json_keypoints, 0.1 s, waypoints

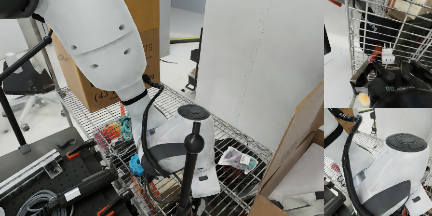R 521 -253 20, 4 -13 -99, 96 28 0, 64. Camera 253 -435 626, 47 64 -61, 81 -59 0
{"arm": {"points": [515.6, -237.1, 139.1, 480.4, -265.1, 20.2, 560.6, -241.5, 20.4]}}

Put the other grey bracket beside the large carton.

{"arm": {"points": [514.7, -230.2, 170.0, 478.8, -257.5, 51.2, 559.0, -233.9, 51.0]}}
